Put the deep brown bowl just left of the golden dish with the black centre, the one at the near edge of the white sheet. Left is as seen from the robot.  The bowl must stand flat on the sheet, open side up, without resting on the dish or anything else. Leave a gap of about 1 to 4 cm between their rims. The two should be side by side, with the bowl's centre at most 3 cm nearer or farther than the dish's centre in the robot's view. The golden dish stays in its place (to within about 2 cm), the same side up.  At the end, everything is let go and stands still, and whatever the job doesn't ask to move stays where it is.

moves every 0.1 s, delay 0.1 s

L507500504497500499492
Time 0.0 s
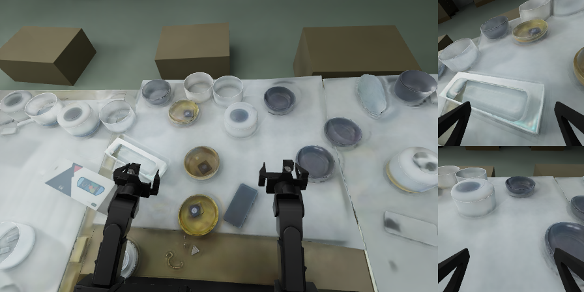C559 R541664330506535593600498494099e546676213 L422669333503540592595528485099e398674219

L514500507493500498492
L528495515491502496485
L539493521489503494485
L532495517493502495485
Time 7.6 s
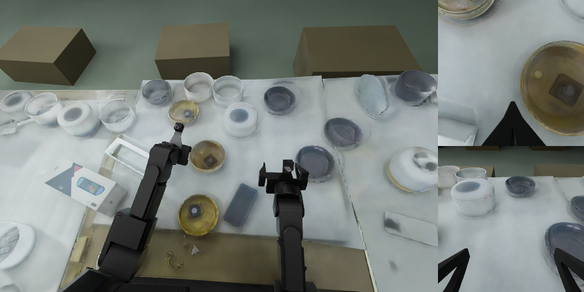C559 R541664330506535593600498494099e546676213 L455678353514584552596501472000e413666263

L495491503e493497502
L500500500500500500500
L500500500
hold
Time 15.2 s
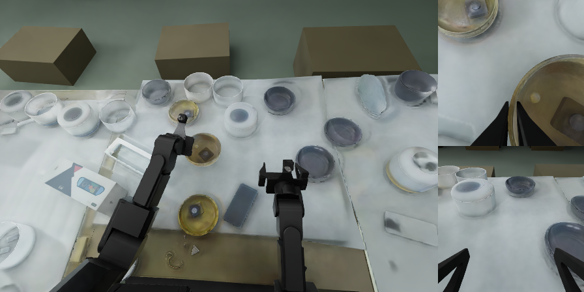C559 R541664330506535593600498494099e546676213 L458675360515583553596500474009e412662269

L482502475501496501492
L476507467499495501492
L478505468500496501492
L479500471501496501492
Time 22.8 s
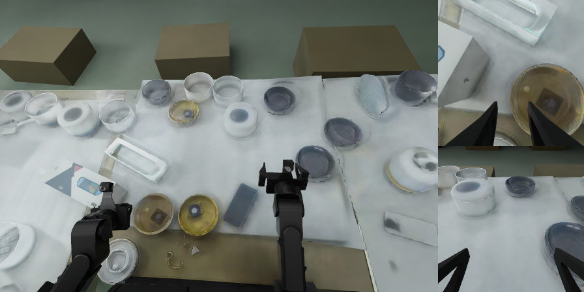C559 R541664330506535593600498494099e546676213 L414669297498584555600500503035e370658217

hold
hold
hold
hold
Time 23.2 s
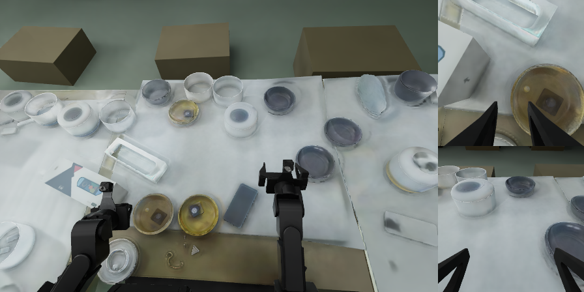C559 R541664330506535593600498494099e546676213 L414669298498584555600500503035e370658217

done
